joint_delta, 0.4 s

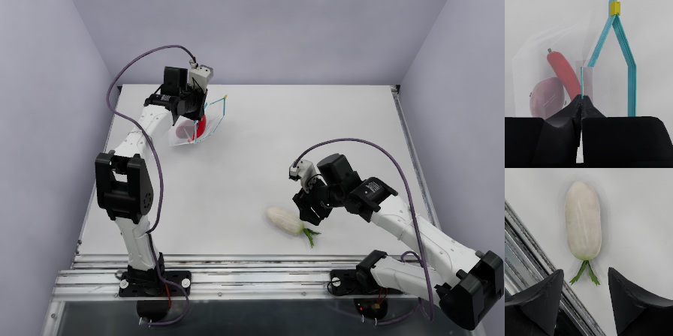R joints 37 59 48 -44 -16 -12, 173 -127 141, 27 53 -80, 83 -56 -9, 50. L joints -11 110 95 -29 11 10, 503 185 175, 67 -33 -67, -44 -90 0, 1. Camera -170 29 967, 50 -1 -86, -1 -100 0

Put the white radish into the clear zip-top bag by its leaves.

R544452479437555479501 L500501500500500500499
